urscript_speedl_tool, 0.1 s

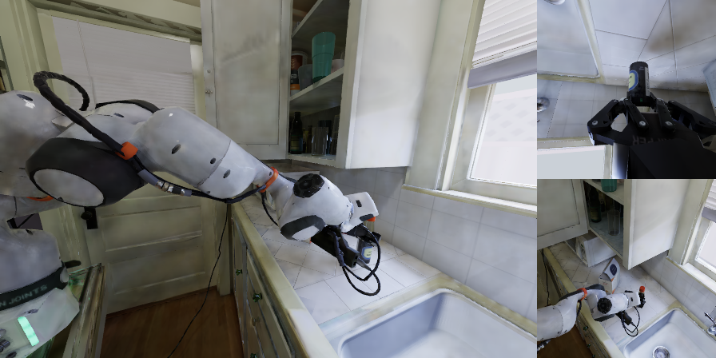R 318 294 504, 68 61 40, -51 -1 86, 43. Camera 415, 0 19 98, 100 -1 0

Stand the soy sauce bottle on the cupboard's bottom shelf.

speedl(in_tool([0.003, 0.075, -0.081, 0.03, 0.02, 0.01]), a=5)
rq_move(246)
